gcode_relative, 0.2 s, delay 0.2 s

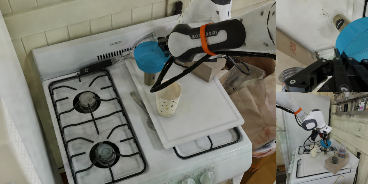R 580 -2 211, 40 10 -91, 36 90 26, 4. Camera -99 554 1116, 52 -33 -79, -54 -84 0

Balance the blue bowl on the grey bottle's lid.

G91 G1 X0.2 Y-0.2 Z-3.3 A0.0 B0.0 C0.0 S0.2
